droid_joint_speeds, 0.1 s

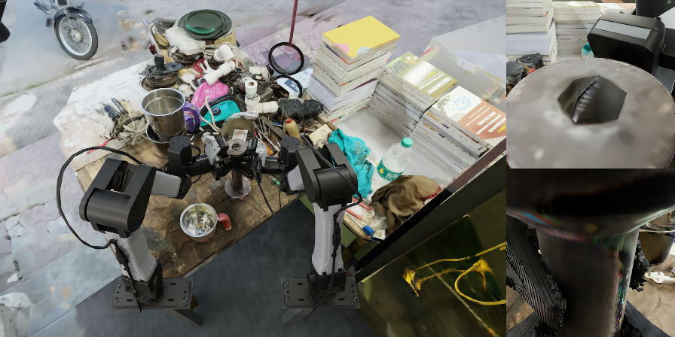R joints 12 120 47 60 -68 -12, 374 11 180, 17 98 -10, 99 -17 -1, 36. L joints -14 103 39 48 50 12, 374 4 217, 42 -89 -17, -91 -42 1, 36. Camera -141 -30 940, 54 -2 -84, -1 -100 2

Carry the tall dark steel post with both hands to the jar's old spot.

[0.00, -0.01, 0.00, 0.00, -0.01, 0.00, 1.00, -0.01, 0.01, -0.01, 0.03, -0.01, -0.01, 1.00]
